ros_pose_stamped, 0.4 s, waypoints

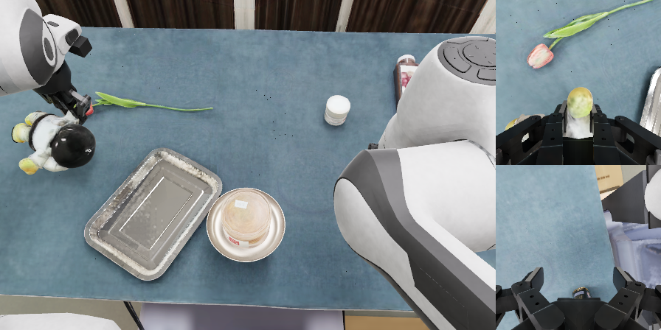R 271 -162 221, -1 0 -100, -99 16 1, 85. L 469 410 113, 2 -2 -100, -33 -95 1, 23. Camera 3 -3 811, 49 6 -87, 12 -99 0
right_pose: {position: {x: 0.2706, y: -0.1621, z: 0.2211}, orientation: {x: 0.647, y: -0.763, z: -0.003, w: 0.003}}
right_gripper: {position: 0.0845}
left_pose: {position: {x: 0.4688, y: 0.4101, z: 0.1127}, orientation: {x: 0.986, y: -0.166, z: 0.012, w: 0.008}}
left_gripper: {position: 0.0228}

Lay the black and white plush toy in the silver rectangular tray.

right_pose: {position: {x: 0.2707, y: -0.1621, z: 0.2209}, orientation: {x: 0.647, y: -0.763, z: -0.003, w: 0.003}}
right_gripper: {position: 0.0850}
left_pose: {position: {x: 0.4371, y: 0.3820, z: 0.1265}, orientation: {x: 1.000, y: 0.020, z: -0.003, w: -0.002}}
left_gripper: {position: 0.0000}
